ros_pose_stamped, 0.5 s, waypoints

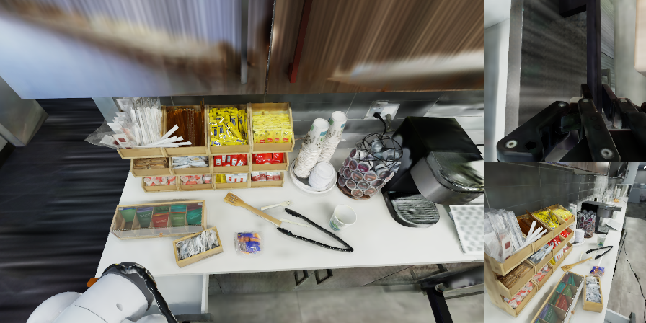R 150 309 -104, 56 -42 -71, -80 -5 -60, 16. Camera 160 -2 943, 61 0 -79, 1 -100 1
pose: {position: {x: 0.1500, y: 0.3085, z: -0.1039}, orientation: {x: -0.623, y: 0.684, z: -0.372, w: 0.072}}
gripper: {position: 0.0164}

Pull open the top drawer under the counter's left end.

pose: {position: {x: 0.1321, y: 0.3072, z: -0.1017}, orientation: {x: -0.627, y: 0.688, z: -0.361, w: 0.059}}
gripper: {position: 0.0000}
